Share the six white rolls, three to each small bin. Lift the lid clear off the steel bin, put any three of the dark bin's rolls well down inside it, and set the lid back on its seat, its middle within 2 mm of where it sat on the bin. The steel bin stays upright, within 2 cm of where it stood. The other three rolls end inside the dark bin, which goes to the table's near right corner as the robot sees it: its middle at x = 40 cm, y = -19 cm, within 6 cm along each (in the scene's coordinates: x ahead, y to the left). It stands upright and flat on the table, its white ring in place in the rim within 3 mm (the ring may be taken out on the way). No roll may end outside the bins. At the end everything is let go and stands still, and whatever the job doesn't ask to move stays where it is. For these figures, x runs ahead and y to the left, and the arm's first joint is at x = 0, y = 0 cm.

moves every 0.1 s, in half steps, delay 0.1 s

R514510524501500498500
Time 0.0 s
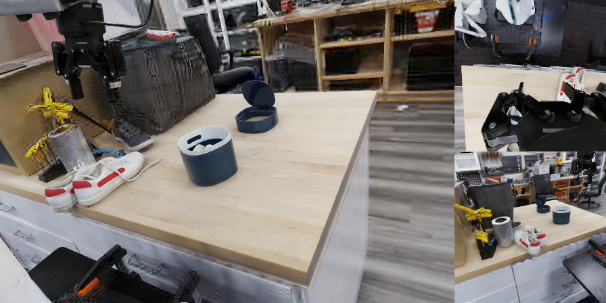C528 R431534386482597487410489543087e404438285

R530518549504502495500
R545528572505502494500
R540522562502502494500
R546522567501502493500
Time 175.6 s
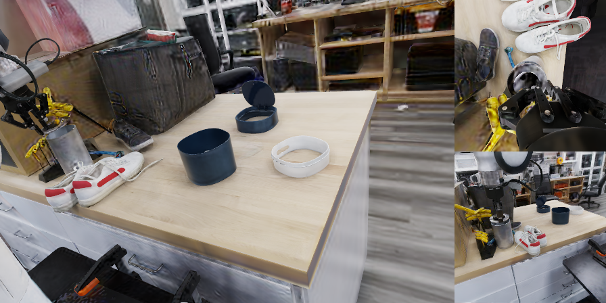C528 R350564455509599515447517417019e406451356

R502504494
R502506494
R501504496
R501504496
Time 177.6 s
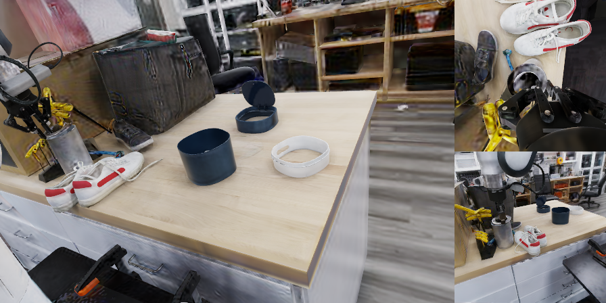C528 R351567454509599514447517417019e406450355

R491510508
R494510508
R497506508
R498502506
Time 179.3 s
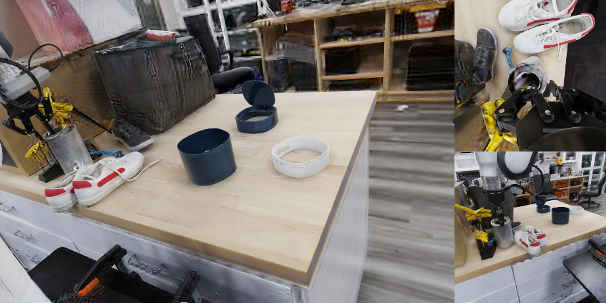C528 R350568455509598515445518418034e405451357

hold
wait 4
R503500505
R508500512
R510500516
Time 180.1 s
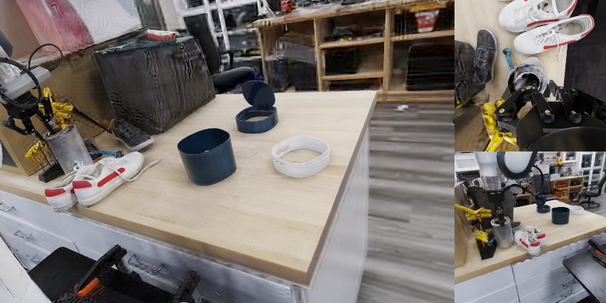C528 R350568455509598515445518418034e405452357

R512502517
R513502518
R512504517
R512504514
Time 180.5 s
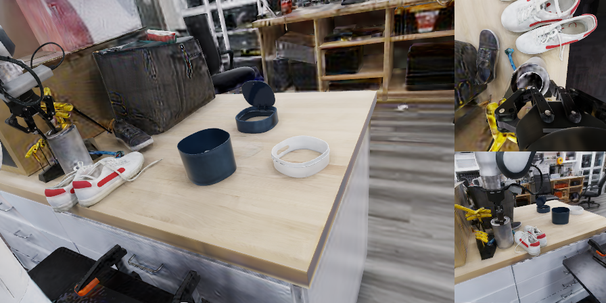C528 R352567457510598515445518418034e406452357

R510504510
R507504508
R505502504
R503496502
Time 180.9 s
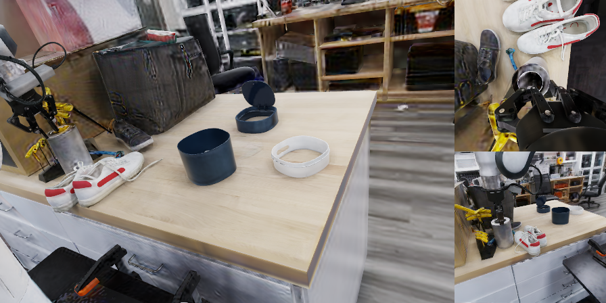C528 R352567458510598515445518418034e406452358

R501492498
R500466497496500502500
R500440497495500503500
R500396497487500510500
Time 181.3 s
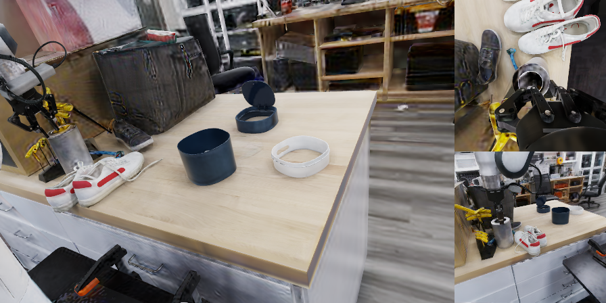C528 R353566459510598514446518418034e406452358

R501362498480500515500
R501384496484500513500
R498424493490500510500
R493470487495500506500
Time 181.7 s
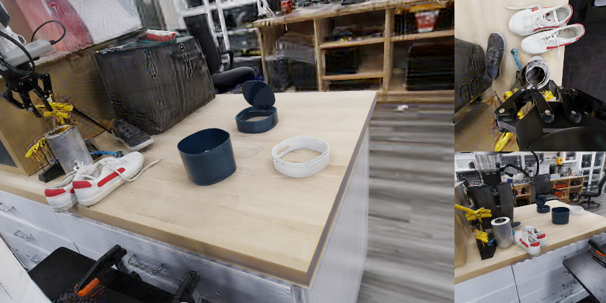C528 R354550461506599508445510417034e407450355

R488496483496500505500
R488502483496500505500
R491502483496500505500
R492502484
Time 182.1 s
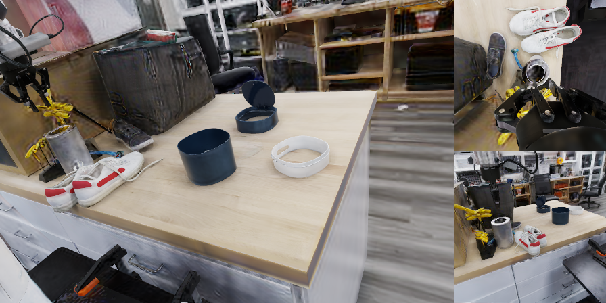C528 R353548460505600507445509417034e407450355

R499502489
R502500494
R502498497
R503496500
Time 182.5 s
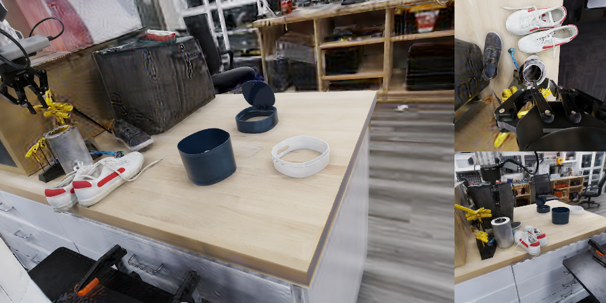C528 R352549459504600505445507417034e408450354

R501496498
R501496498
hold
hold
hold
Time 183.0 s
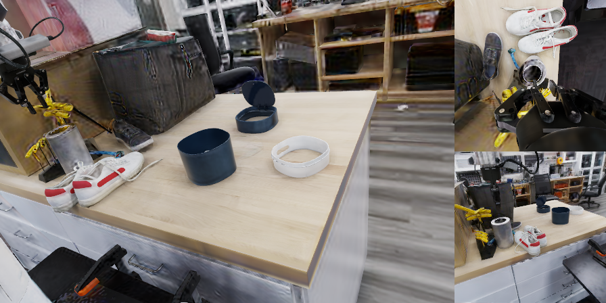C528 R353548458504600506445507417034e408449354

hold
hold
hold
R499502504
R517504501502516501486
